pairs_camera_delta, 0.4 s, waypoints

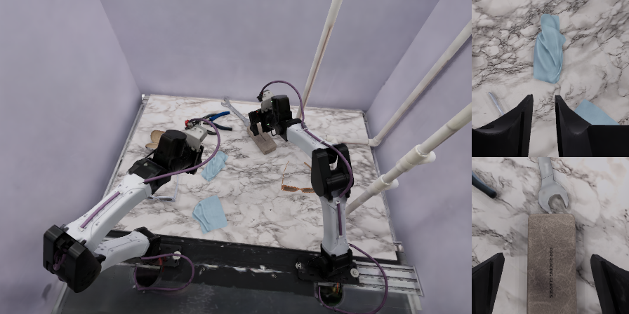R 106 -145 1072, -42 -30 86, 87 -41 28, 88. L -135 10 859, 39 -26 88, 86 44 -25, 22. Camera 923, 2 -54 -84

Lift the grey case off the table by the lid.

R: position x=-3 y=+21 z=+52 rotation rx=-1.9 ry=+0.4 rz=-0.3 grip=+1 | L: grip=+1
